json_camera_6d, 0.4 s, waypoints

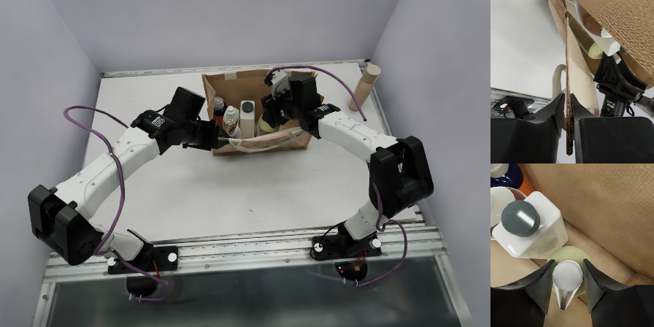R 76 -164 892, -57 -29 77, 74 -60 31, 39. L -57 -69 777, 39 0 92, 17 -98 -7, 6. Camera 866, -1 -46 -89
{"right": {"position": [0.076, -0.164, 0.892], "rotation": [-0.368, -0.745, -0.556, 0.736, -0.599, 0.315], "gripper": 0.039}, "left": {"position": [-0.057, -0.069, 0.777], "rotation": [-0.903, -0.186, 0.387, 0.171, -0.982, -0.074], "gripper": 0.006}}

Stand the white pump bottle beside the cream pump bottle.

{"right": {"position": [0.078, -0.156, 0.903], "rotation": [-0.383, -0.764, -0.520, 0.742, -0.590, 0.320], "gripper": 0.028}, "left": {"position": [-0.057, -0.069, 0.777], "rotation": [-0.903, -0.187, 0.388, 0.172, -0.982, -0.073], "gripper": 0.000}}
